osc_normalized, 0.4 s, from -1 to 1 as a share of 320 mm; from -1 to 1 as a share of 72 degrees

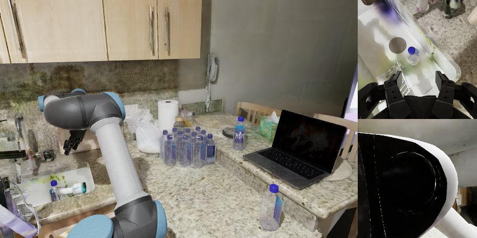R 221 655 367, -25 39 -89, 85 53 0, 56. Camera -174 -468 882, 70 65 -31, 68 -73 0

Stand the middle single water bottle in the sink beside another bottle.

[0.070, -0.192, 0.185, 0.004, 0.000, -0.142, -0.33]
